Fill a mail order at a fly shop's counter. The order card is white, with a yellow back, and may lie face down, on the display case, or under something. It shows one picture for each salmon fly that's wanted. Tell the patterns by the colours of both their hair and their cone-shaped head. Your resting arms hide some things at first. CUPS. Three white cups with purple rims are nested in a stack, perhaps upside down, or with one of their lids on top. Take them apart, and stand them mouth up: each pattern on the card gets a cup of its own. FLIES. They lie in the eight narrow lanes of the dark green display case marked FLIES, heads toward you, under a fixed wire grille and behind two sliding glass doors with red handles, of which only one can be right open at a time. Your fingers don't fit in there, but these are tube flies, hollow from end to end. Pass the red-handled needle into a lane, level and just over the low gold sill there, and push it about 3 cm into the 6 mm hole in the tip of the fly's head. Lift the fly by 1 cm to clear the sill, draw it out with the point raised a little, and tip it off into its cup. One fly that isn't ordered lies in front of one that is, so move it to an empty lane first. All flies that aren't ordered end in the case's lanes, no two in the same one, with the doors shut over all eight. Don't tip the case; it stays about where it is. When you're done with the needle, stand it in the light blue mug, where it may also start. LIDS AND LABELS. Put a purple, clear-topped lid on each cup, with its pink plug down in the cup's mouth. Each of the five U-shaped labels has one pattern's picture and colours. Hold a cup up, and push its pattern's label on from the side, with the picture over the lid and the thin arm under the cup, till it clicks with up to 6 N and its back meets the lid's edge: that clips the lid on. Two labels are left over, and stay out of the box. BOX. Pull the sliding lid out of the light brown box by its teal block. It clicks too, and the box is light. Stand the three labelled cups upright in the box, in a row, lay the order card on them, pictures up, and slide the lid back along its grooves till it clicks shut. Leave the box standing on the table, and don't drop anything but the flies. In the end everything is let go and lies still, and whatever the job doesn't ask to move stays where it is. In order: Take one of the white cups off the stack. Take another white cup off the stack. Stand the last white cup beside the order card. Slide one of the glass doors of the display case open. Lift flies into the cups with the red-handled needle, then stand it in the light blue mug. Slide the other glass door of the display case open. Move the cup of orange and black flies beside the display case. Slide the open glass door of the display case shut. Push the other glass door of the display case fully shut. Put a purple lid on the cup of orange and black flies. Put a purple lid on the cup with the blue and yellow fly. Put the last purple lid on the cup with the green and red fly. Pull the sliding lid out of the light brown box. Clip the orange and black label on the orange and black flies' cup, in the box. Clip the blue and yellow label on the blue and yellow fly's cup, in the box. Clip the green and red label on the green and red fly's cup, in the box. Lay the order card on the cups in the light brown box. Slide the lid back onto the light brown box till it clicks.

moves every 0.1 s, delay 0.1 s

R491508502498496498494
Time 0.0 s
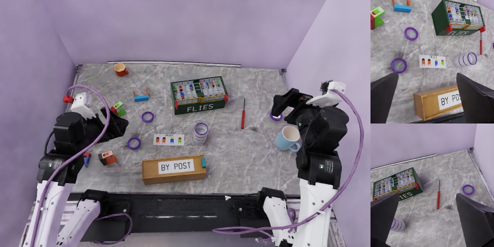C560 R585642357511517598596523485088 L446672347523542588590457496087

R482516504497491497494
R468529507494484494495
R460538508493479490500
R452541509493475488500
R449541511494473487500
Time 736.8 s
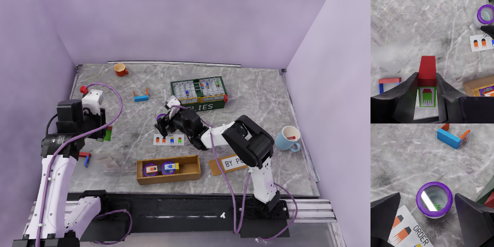C560 R477720385427526564567503575084 L430685352509564577599504484026

R503493506504500501500
R502494504
R500496501
hold
hold
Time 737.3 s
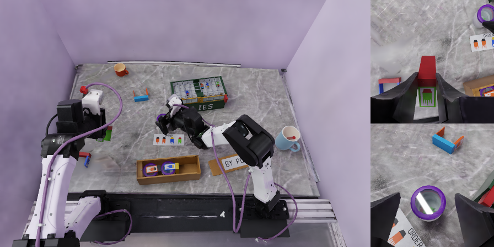C560 R478718388428523565567501574084 L430685352509564577599504484026

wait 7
R500507499
R501512499
R501521500
R501529499499501500500
R502530499
R503527498
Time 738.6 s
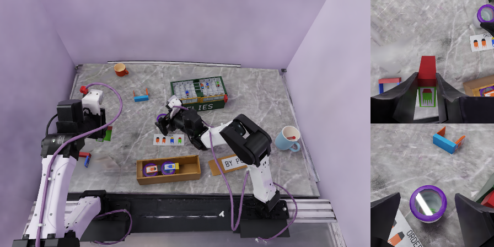C560 R478723388427523565567501574084 L430685352509564577599504484026

R504521498
R504520498
R504521497
R505521497498502499500
R505520496497502498500
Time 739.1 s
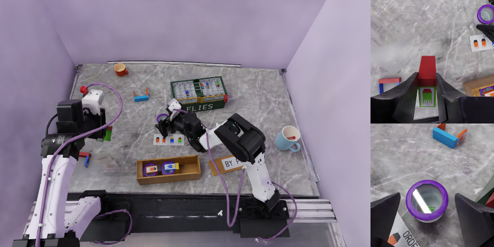C560 R477727388427521565567501574084 L430685352509564577599504484026

R505520497498502499500
R505522497497502498500
R506522497497501498500
R506519497497501498500
R505513498
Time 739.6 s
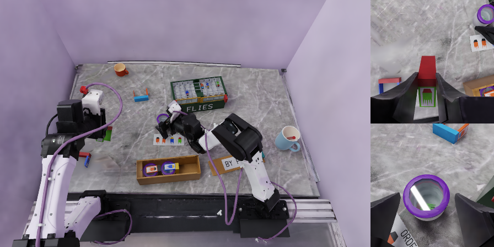C560 R478730388427522565567501574084 L430685352509564577599504484026

R504512497
R504512497
R505513497
R505512497
R504510497
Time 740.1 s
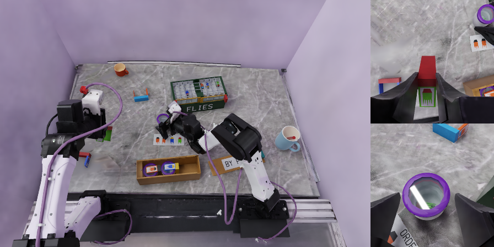C560 R478732388427523565567501574084 L430685352509564577599504484026

R502505498
hold
hold
hold
R501499501500501501460
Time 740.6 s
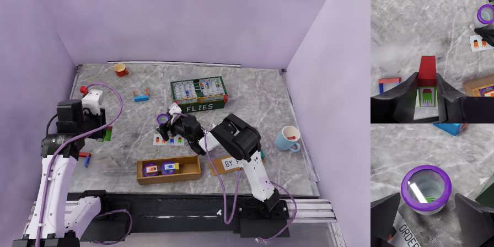C560 R478733387428524565567501574084 L430685352509564577599504484026

R501499501500501501460
R501499501500501500460
R500500500500501500460
R500500501500501500460
R501499501500501500460
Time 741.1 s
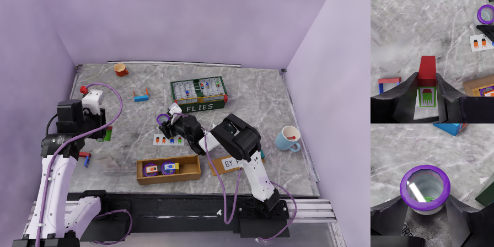C560 R479733387428524565567501574056 L430685352509564577599504484026

hold
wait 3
R500494500 L503502503498496499490
R500489500 L505505505497493498490
R500480500 L508509510494486497490
R500472500 L508511514493481496490
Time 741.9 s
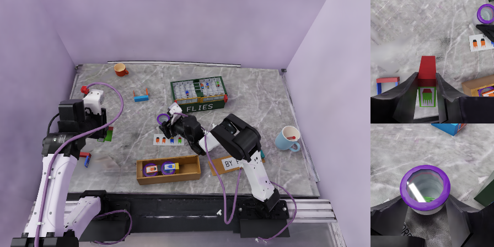C560 R479733388428524566568501573056 L432687353509566574599502486026

R497461495500498500490 L508513520492473495490
R494450491502497501490 L508512524492467495490
R487451475502493502490 L509510530492460494490
R481459460502489501490 L511508534492456494490
R477472449501486500490 L511510535490451494490
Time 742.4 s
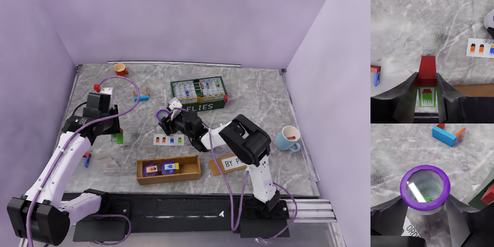C560 R478722385428524565567501574056 L439696359495578562599498511026

R476481447500485500490 L512515532488449494490
R481484456500487500490 L511516527488451494490
R484482464501488501490 L509515522488453495490
R488481476501491502490 L507512515489458497490
R491481484502493502490 L506509513490462498490
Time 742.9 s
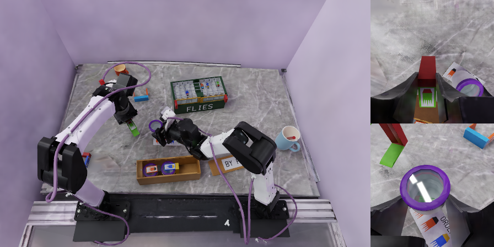C560 R472719369420526555557502582056 L448705374475590536578496563026

R494483490502495502490 L505508507491469499490
R495485492502495502490 L503506504491473500490
R495485492502495502490 L501503501492478501490
R494484492502495502490 L501501500493482501490
R495485493502496502490 L499499496495488502490
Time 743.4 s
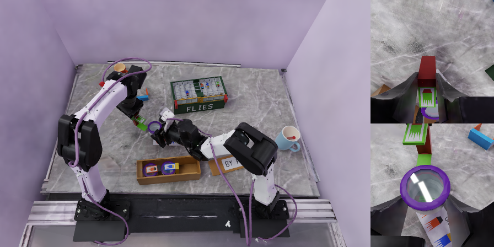C560 R471718368420526553556502583056 L452709380471593521557500582026

R496489495502497502490 L497497493496492502490
R497496497 L497495493497495503490
R499502499 L497495494497497503490
R500503501 L497495495498498503490
R500503501 L497496495498498503490
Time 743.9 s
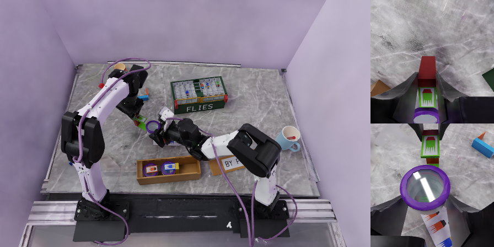C560 R470714366417523551553502585056 L452710380470594516551502586026

R500503501 L497497496498499503490
R500503501 L497497497499499503490
R500503501 L498499498
R500503501 L498500499
R500502501 L498500500
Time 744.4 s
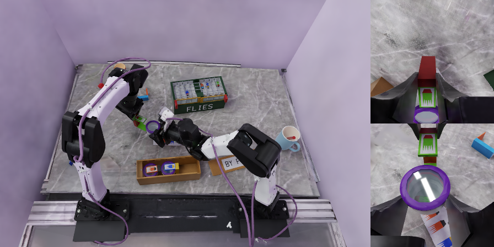C560 R470714366417523551553501585056 L452709379468594514549504587026

R500502501 L498500501
R500502501 L498500501
R500502501
R500502501
R500503501
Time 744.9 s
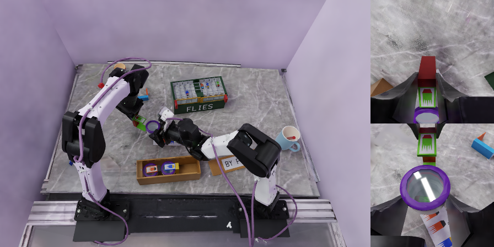C560 R470714366417523551553501585056 L451709379467593514549504587026

R500502501
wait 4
L502501499
L504501498
L505501497500500499490
L507501495
L508501494501500498490
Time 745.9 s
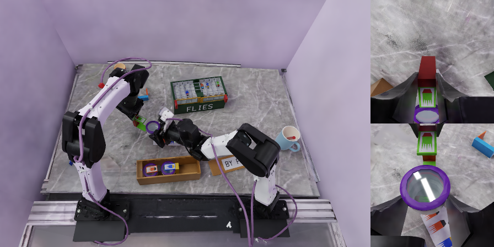C560 R470715366417523551553501585056 L452709379467593514550504587026

L508501493
L508501493
L509498493
L510496494
L510496493
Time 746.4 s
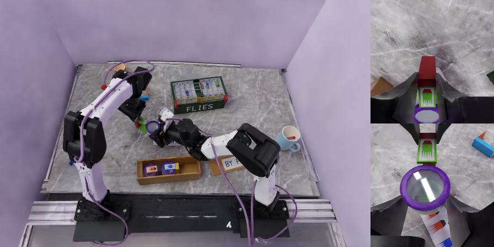C560 R470715366417523551553501585056 L454710377467593514550505586026

L509496492
L511496491
L513496490
L514496489500500497490
R500497500 L512496489499500497490
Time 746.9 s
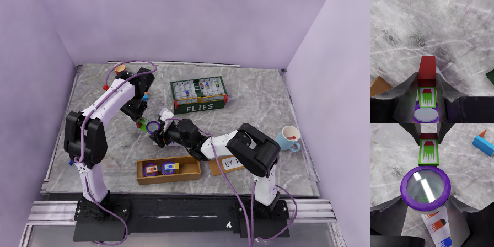C560 R470716366417525551553502585056 L456710377466593516550504587026

R499496501 L508497490499500497490
R499496501 L506497490499500497490
R499496501 L505497491499500497490
R499496501 L505497491499500497490
R499496501 L505497491499500497490
R499496501 L505497491499500497490
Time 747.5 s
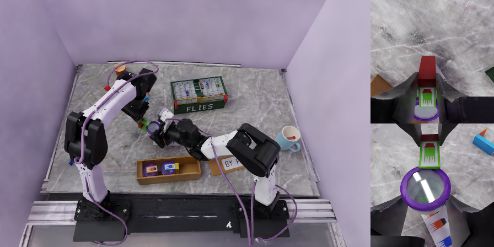C560 R470716366417524551553502585056 L457710376466593516550503587026

R499497501 L504499493
L502500496
L499501498
L498502499
L498501500
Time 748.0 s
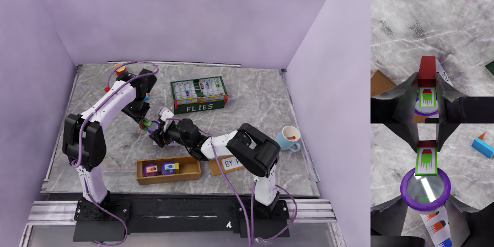C560 R470715366417523551553501585056 L459709375469594516550501587026

L498501500
L498501500
L498501500
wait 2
L503501498
L506501496
L508501495
L510501494
L511501494
L511501495
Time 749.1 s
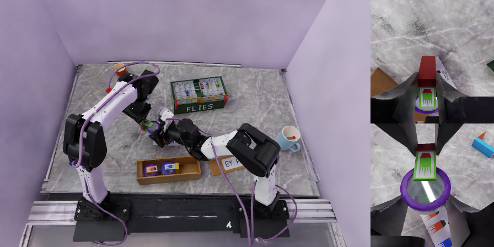C560 R470715366417523551553501585056 L461709373469594516550502587026

L510501495
L511500495
L513500494
L514500494
L511500495
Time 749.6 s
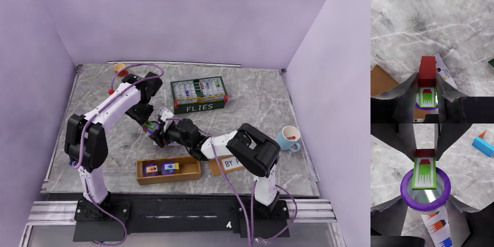C560 R470715366417524551553501585056 L463709372468593516549502587026

L508500497
L505500499
L505500499
L505500499
L505500499
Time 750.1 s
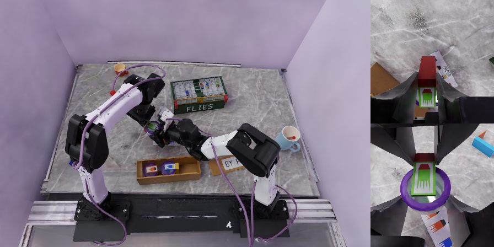C560 R470715366417524551553501585056 L464709371467593516549502587026

L505500499
L505500499
L505500499
L504500500
L504500500
L504500500
L504500500
L503500500
L503500500
L503500500
L503500500
L503500500
L503500500
L503500500
R500499500500500500529 L500500501
R500499500500500500529 L497500503
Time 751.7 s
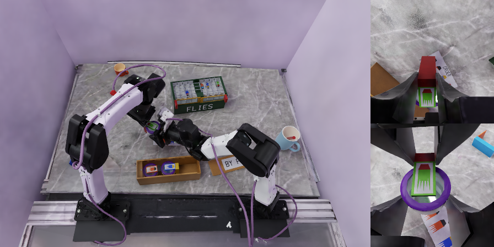C560 R470715366417524551553501585057 L464709371467593516549502587026

R500499500500500500527 L495500504
R502505499 L484499510501499503490
R504510497497500496500 L477498514503498505490
R504511497497500496500 L475498515504498506490
R504510497497500496500 L474497514504497506490
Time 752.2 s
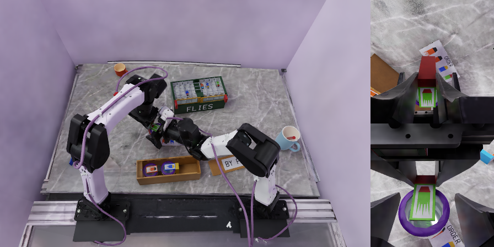C560 R469712367417520552553501585084 L468710369474596512552503585026

R504509497497500496500 L475497514504497507490
R503508498498500497500 L477497512504497507490
R502504498 L478497512505498507490
R501501499 L478497512505498507490
L478497512505497506490
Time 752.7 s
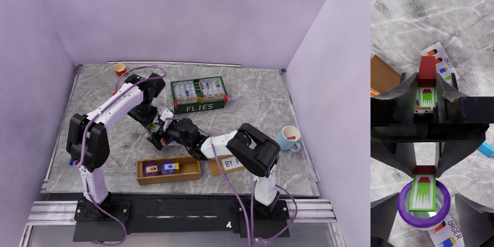C560 R470715367417524551553501585084 L467710370474596512552503586026

L479497511505497507490
L483497509504498506490
L489497507504500505490
L494497504503500504490
L496497503503500502490
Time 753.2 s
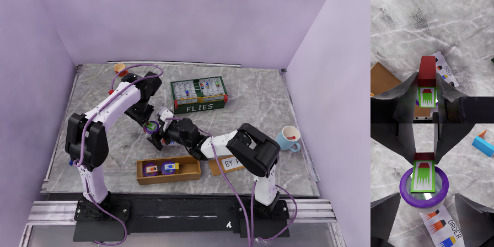C560 R470715367417524551553501585084 L462710372470594513550504587026

L498498502
hold
hold
L500499498
L500499498
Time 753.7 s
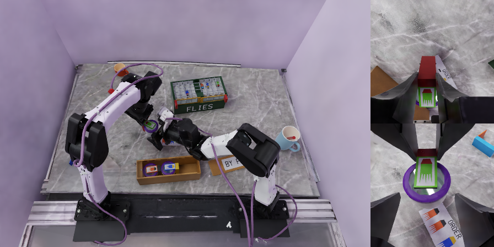C560 R470715367417524551553501585084 L462709373468593516550503587026

L500499497
L500499497
L500501498
L501501498
L501502499
L501502499
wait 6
R507500498
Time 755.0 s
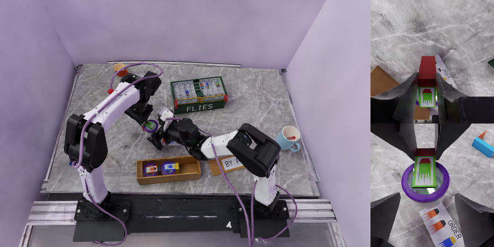C560 R470715367417524551553501585084 L462709373468593516550502587026

R513499496
R522498491 L496500500499503500490
R526494489 L491499500499506500490
R532492486500501501500 L497495489499517500490
R537491486 L504489479500526500490
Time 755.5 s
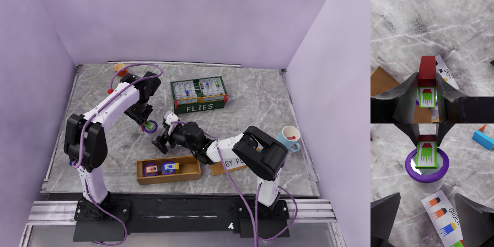C560 R477715361418525551553501585084 L460710372468593515553505585026

R543488490498505499500 L515480465501539499490
R546487494496508498500 L523474457503548499490
R552485498493512496500 L528474451502556499490
R560489500490516493500 L528476449501560499490
R571496501486520490500 L529479451500561500490
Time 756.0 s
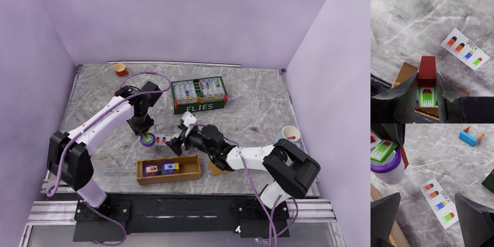C560 R492704357420521556558501582084 L464703356478594528585504553026

R578501500482523488500 L531481452500561500490
R582507498480525486500 L538486458500562501490
R584511496477525485500 L544490463500562500490
R584514494476525485500 L553497473500562500490
R584510494475525485500 L561501481500561500490
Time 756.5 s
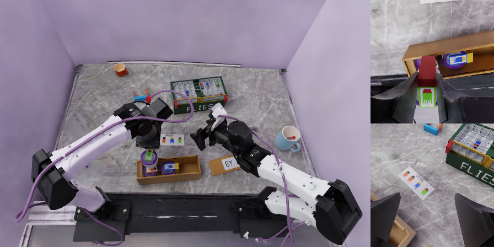C560 R522693358441532574579504562084 L476697336504594533597505475026

R582501494477524487500 L571503490501561499490
R581497492478524488500 L579503496502562497490
R579496489478523489500 L582502499502561495490
R577497486478521489500 L581500498502560494490
R568497485479517491500 L573499498502553494490
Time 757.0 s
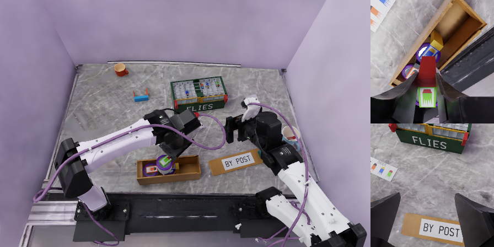C560 R551686360469547583594503534084 L496701332519596522562506422026

R559497485480514492500 L564499497501548494490
R543500485482509494500 L549498497501538494490
R533502488484506496500 L540497497501531495490
R518505490487502498500 L526496497500521496490
R508507492490500499500 L518496497500514497490
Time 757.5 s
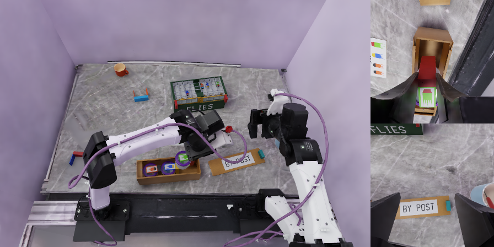C560 R574682358492560580599498512084 L515702332530595510517505402026

R499507494492498500500 L512496497499508497490
R498503496494498501500 L510496497499505497490
R498501498495498501500 L511496498499504497490
R498501498496498501500 L511496498499503497490
R498500499497499501500 L510497498499503497490
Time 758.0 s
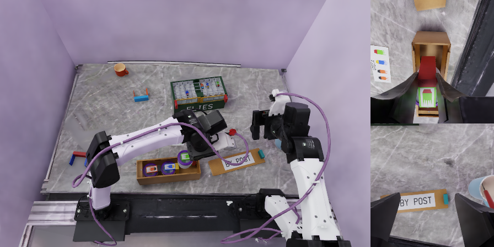C560 R574683357491564577599498513084 L516702332531595508512505401026

R499501499 L506499498
L503500498
L502500500
L502500501
hold
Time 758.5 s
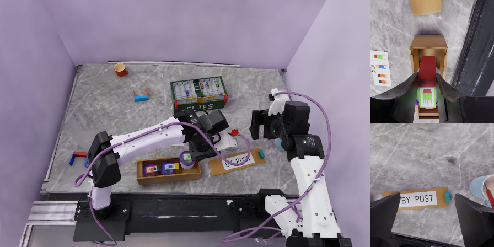C560 R574683356490565575599499514084 L517702331532594506509503400026

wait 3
L501502501
L501505501
L501507500
L500510500
L499513499
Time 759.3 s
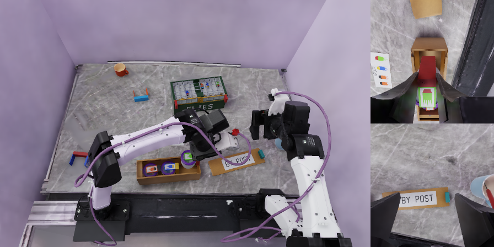C560 R574683356490565575599499514084 L519701332534594507509504401026

L497515498
L496516498
L496516498
L496516498
L496515498
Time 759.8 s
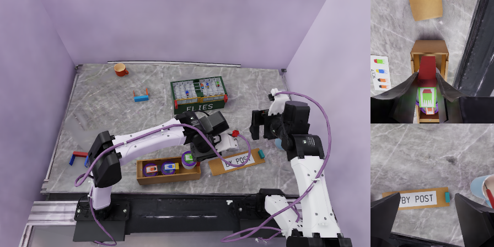C560 R574683356490565575599499514084 L519705332534594507509504401026

L496515498
L496514498
L496515498
L500500500500500500490
hold
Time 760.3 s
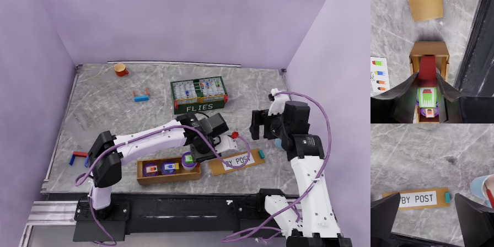C560 R574683357490565575599499514084 L519706332534594507509504401026

L500499500
hold
L497499500
L494499500499499501490
L491498499
L489498499499499503490
L489498499499499503490
L490498498
L491500499
L493503500
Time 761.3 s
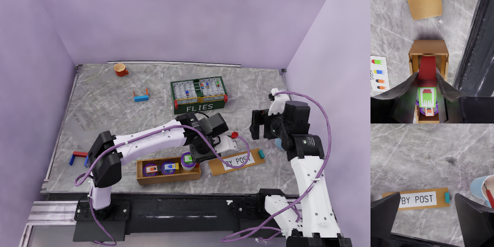C560 R574683357490565575599499514084 L518706331533594506509503400026

L493504500
L493507500
L493510500
L493511500
L493511500
L494511500
L494511500
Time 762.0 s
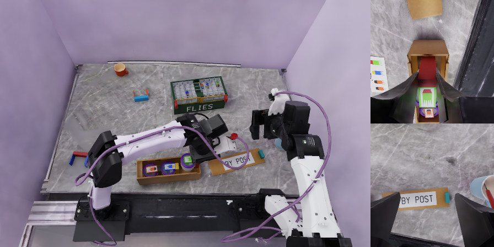C560 R574683357490565575599499514084 L518708331533594506509503400026

L494512500
L494512500
L495512500
L494513500
L494513501
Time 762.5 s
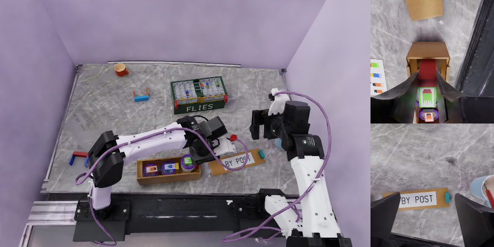C560 R574683357490565575599499514084 L518711331533594506509503400026

L494513501
L494514501
L495515500
L494515500
L494515500
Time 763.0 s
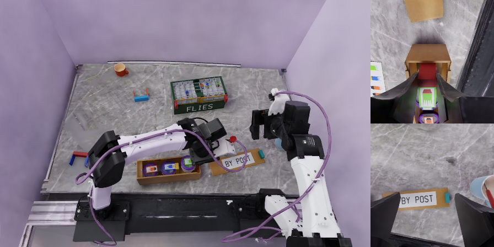C560 R574683357490565575599499514084 L518714331534594506509503400026

L494516500
L494516500
L494517500
L494518500
L494518500
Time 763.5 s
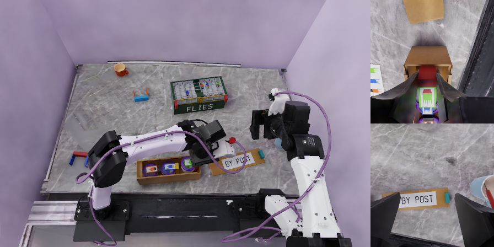C560 R574683357490565575599499514084 L519716331534594507509504400026

L494516500
L494513501
L494511501
L494510501
L494510500
L494510500
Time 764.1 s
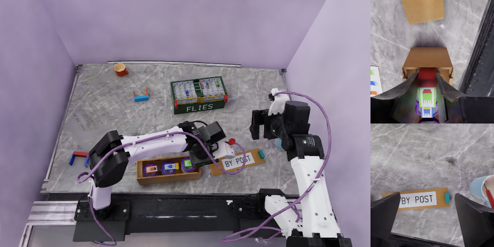C560 R574683357490565575599499514084 L519718331534594506509503400026

L494508500
L495505500
L497502501
hold
hold
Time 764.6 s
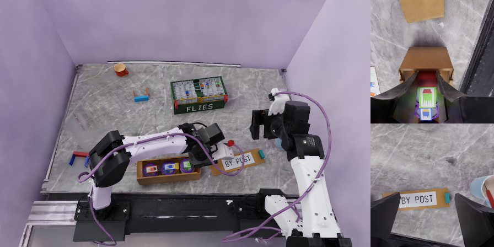C560 R574683357490565575599499514084 L518720331533594506509503400026

hold
L498502501500500500490
L497503501500499499490
L497504501
L498503502
L500499503500499497490
L500499503500499497490
L500499502
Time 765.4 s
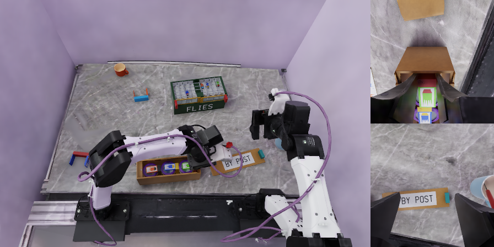C560 R574683357490565575599499514084 L517724331532595506509503400026

L500499502
L500498501
L500499501
L500497501
L500496501
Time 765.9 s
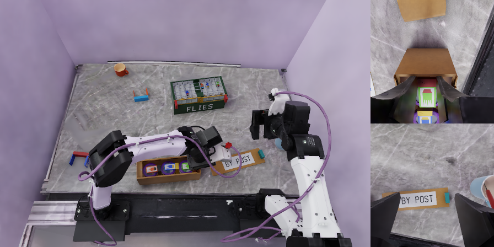C560 R574683357490565575599499514084 L516725331533594506510503401026

L500496501
L500496501
L500496501
L500500500500500500490
hold
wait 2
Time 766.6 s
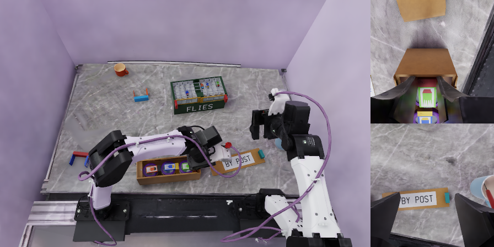C560 R574683357490565575599499514084 L516725331533594505510502400026

L500500500500500500514
L500500500500500500511
L500500500500500500510
hold
hold
hold
